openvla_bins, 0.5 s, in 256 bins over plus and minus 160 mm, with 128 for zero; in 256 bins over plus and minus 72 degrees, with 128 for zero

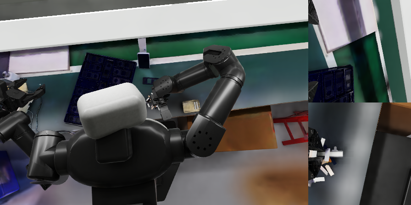R 19 6 1191, -3 20 98, -94 32 -10, 10. L -581 -106 989, 23 -63 74, 96 27 -6, 92. Camera 1197, 0 -20 -98

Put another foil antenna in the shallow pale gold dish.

138 122 111 123 102 133 18 128 128 128 128 128 128 255
